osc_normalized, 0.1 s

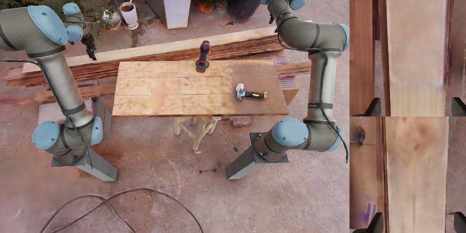R 844 -713 733, 0 0 -100, 98 19 0, 87. L 616 476 731, 0 0 -100, 98 19 -1, 88. Camera -301 -19 1667, 45 -1 -89, -1 -100 0

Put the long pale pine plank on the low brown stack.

[-0.001, 0.000, -0.025, 0.000, 0.000, 0.000, -1.00, 0.006, -0.002, -0.022, 0.000, 0.000, 0.000, -1.00]
